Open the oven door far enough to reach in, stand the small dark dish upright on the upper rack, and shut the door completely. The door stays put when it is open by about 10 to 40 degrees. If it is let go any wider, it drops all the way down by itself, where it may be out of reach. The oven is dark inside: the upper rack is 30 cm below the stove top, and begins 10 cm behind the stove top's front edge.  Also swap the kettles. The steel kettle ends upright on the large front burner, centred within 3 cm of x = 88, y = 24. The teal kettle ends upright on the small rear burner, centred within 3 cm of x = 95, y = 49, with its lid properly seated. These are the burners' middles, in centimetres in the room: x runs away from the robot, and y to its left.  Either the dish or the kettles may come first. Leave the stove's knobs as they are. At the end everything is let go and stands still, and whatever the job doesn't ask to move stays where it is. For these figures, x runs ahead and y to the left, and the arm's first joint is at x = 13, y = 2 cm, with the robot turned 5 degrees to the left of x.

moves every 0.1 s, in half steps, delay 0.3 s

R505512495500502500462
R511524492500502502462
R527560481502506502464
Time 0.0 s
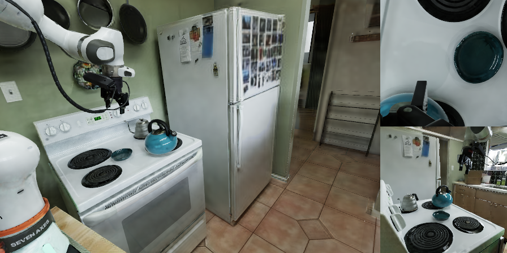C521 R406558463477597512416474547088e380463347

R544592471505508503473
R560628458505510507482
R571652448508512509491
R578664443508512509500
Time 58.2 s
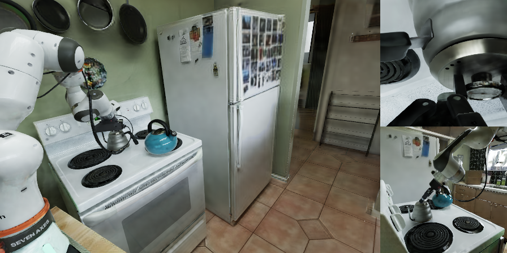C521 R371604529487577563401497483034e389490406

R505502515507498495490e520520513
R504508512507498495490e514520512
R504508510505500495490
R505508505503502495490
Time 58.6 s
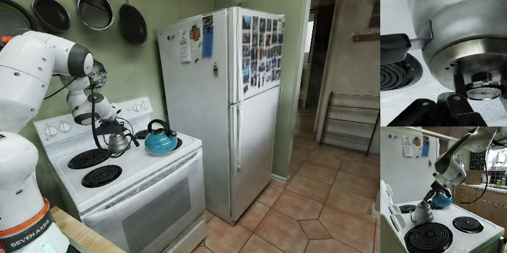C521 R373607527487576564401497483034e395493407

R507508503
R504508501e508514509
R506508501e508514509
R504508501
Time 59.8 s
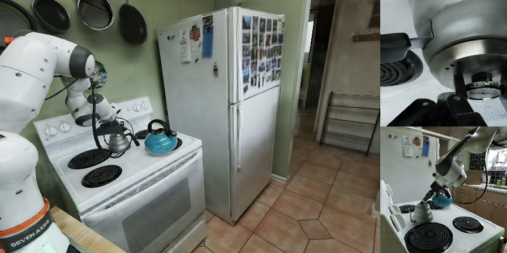C521 R372607528488575565402499483034e396494408

R498506502502500498508
R496504503
R495502505
R497502505
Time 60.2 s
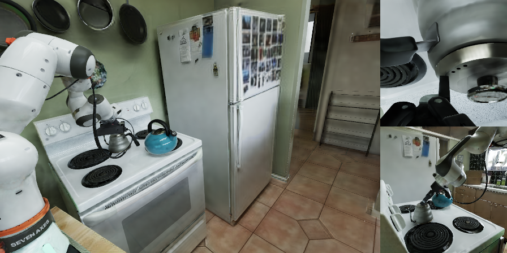C521 R374608528488575565401499484056e396494408

R497504505
R497504505
R497504505
R497504505
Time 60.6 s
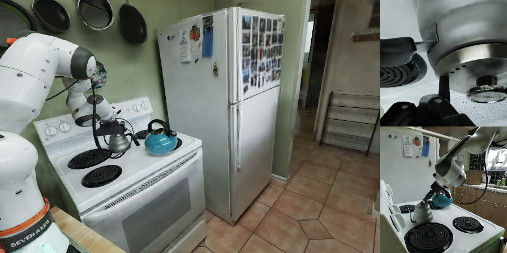C521 R373608528489575565401499484056e396494408

R498490498
R498476490
R508444476502496498500
R517412465502494498500
R552384469503486495506
R584368478505480493506
R621360487505472491505
R647360493506466489500
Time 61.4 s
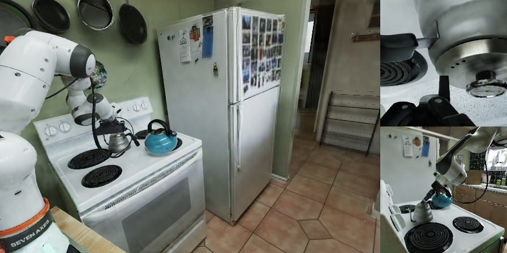C521 R374605526488575565401499484056e397492406

R662374484506460487500
R668386475508456485500
R668412459510452484500
R665430445510450484500e557478428
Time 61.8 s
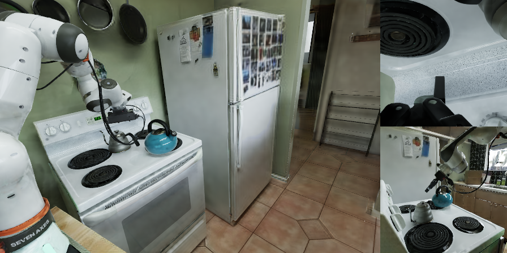C521 R392588527482574565404501472062e401482394

R659456428512450484500
R655474416512450484500
R652484411512450486500
R650490413512448486500
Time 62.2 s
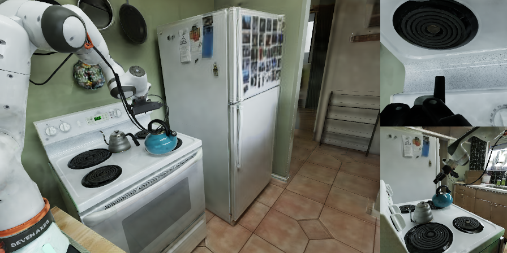C521 R420578520472574562412507452062e409477383

R640490425512452486500
R632492436512456488500
R599490460513466490500
R569486479511474492500
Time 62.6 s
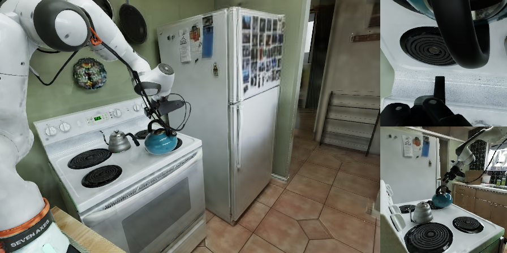C521 R445579504463574556426513434062e419478375

R536482498509482494500
R515480508507488495500
R506478511505490495500
R504476510503492495500
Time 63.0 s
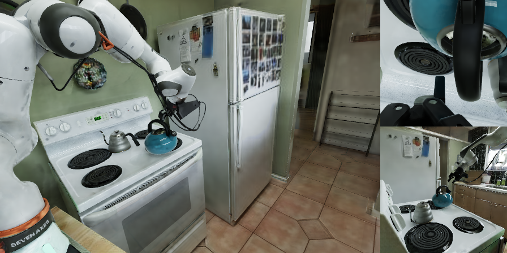C521 R460581495457573553437517424062e426481372

R504476510503494495500
R504478512503494495500
R504482510503496495500
R501488506
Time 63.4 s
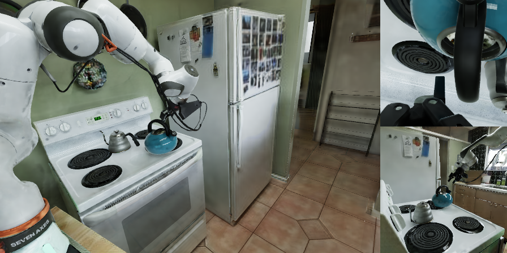C521 R461580495455573552439518423062e428482372

R500494502
hold
hold
hold
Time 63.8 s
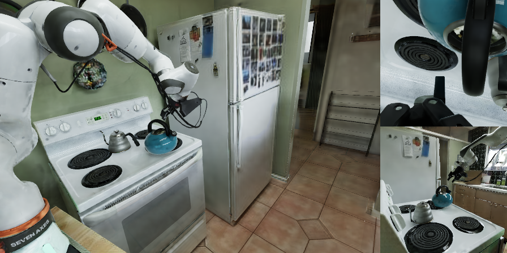C521 R461578496456573552441520422062e428482372

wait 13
R488504504
R480508513
R455520536500498500500
R436530555500496500500
R428538568
R431542574500498500500
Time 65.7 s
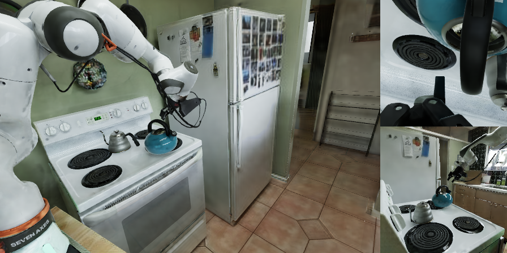C521 R460578496455573552441520421062e428482372

R444546568
R459546561
R474542553
R483538547500506502500
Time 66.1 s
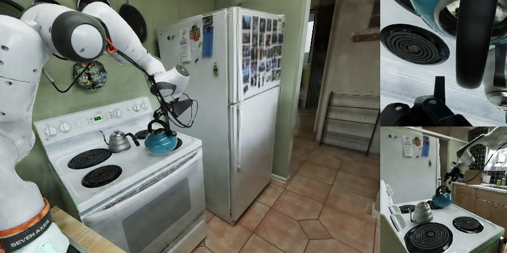C521 R450581502454573550445521419062e426483376

R496528537500506502500
R503518532500506502500
R508512527500506502500
R512508524500506502500
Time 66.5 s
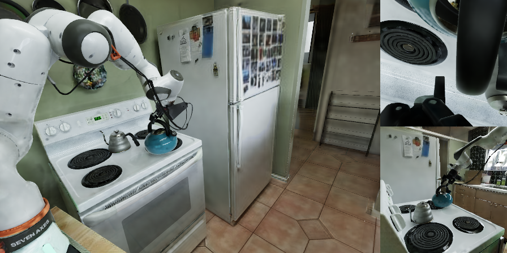C521 R442587508453574549446521418062e427486380

R510508525500506502500
R510508525500506502500
R507508521500506502500
R505508515
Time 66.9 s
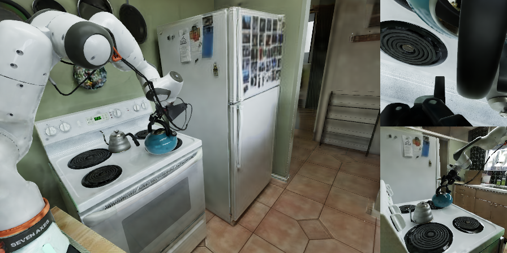C521 R442588509453574549446521418062e428486380

R504506510
R503502504
hold
R501498496
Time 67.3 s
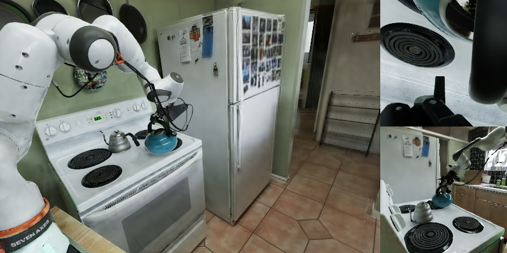C521 R442588511454573551444520420062e429488382

R499498496
R499498494
R497498494
R499498494
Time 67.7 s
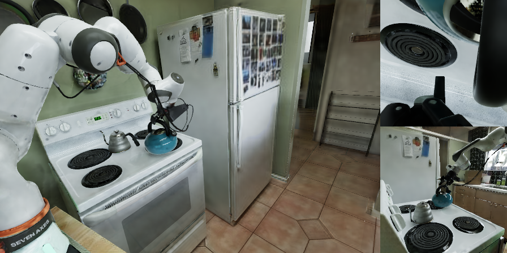C521 R443589512454573551444520420062e429489382

R499498494
R499498494
R497498494
R497498494
R497500494
R497500494
R497502494
R497502496
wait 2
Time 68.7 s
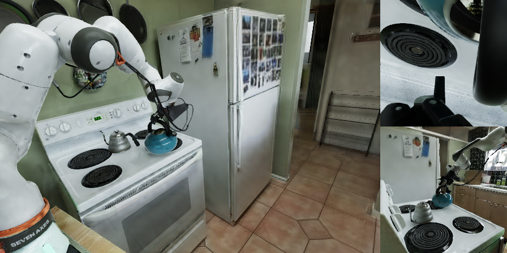C521 R443589512454573551444521420062e429489382

hold
hold
R500498500500500500460
R500498500500500500460
R500498500500500500460
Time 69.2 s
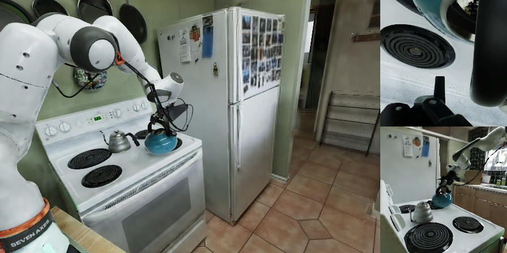C521 R443589512454573550444520420062e429488382

R500500500500500500460
R500500500500500500460
R502498502500500500467
R503498504502500500472
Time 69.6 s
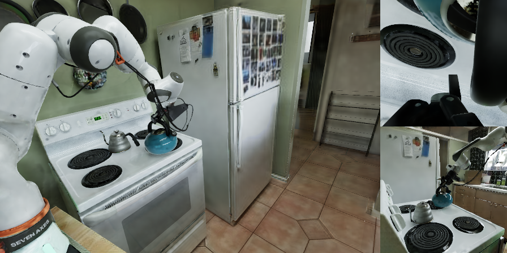C521 R443589512454573550444520420038e429488382

R503498504502500500472
R503498504502500500472
R503498504
R503498504
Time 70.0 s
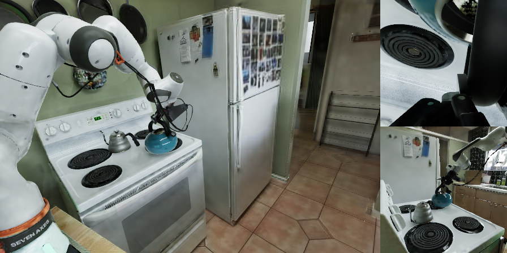C521 R442589511454573550444520420028e429488382

R503498504
R503498504
R503498504
R503498504
R503498504
R503498504
R503498504
R503498504
R503498504
R503498504
R501488506
R499478506
R494452513
R489424520500500502490
R476412540500506502490
R461406559498510502490
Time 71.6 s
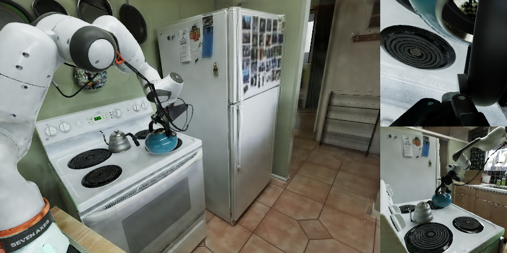C521 R443589512455574551444521420028e428488382

R437422585498518502490
R420440608498524502490
R413458627496530503490
R412468636496532503490
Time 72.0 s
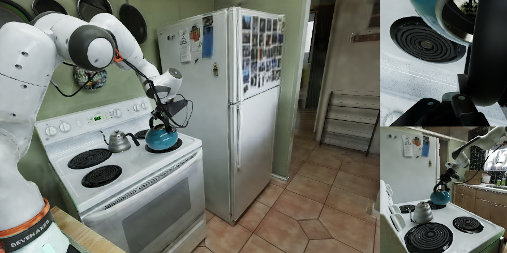C521 R442583517457573553442522422028e427487383

R418474645499534504490
R425478650499536504490
R429478653501536504490
R432478655500536502490
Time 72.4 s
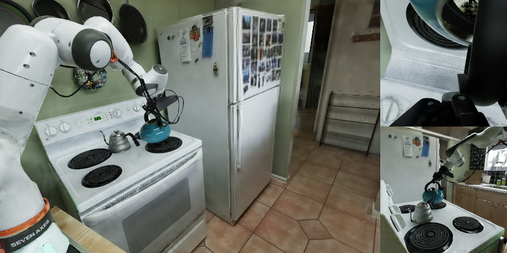C521 R429579533464574558432522430028e420489391

R432476657502536502490
R430474659502536502490
R435474652504534501490
R440474645504532501490
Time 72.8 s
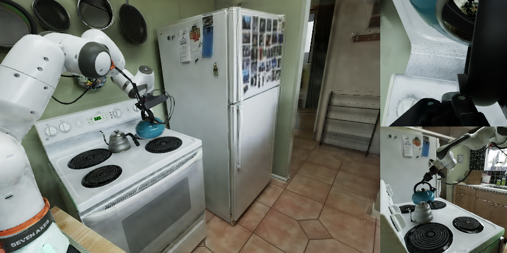C521 R418580552474574562421521442028e411496404

R455488621504526501490
R469504596504520501490
R484522567502512502490
R497532547502508500490
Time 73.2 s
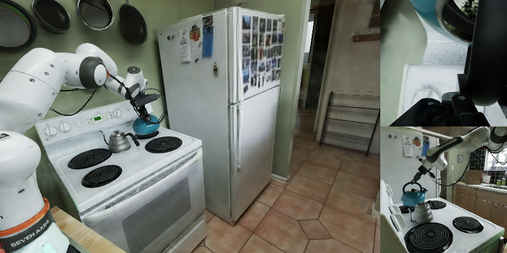C521 R408580568483574564414520454028e401506415

R503526534502506500490
R504512526
R499500520
R492502515
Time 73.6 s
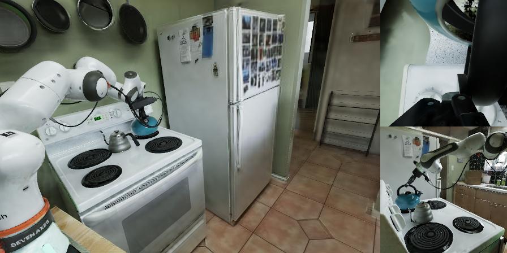C521 R404587578486574566411520460028e396519422

R490506512
R487510510
R487510510
R487510508
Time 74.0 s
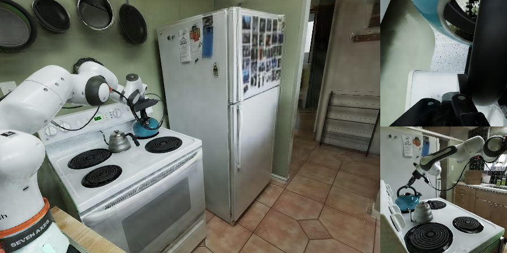C521 R405589580487573567410520461028e396523423

R487510508
R487508508
R487508506
R487508506
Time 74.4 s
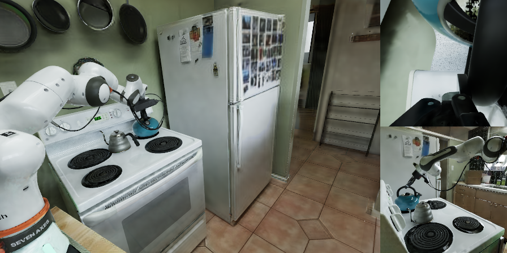C521 R405589580487573567410520461028e396524423

R489508506
R490508504
R494508501
R498508498
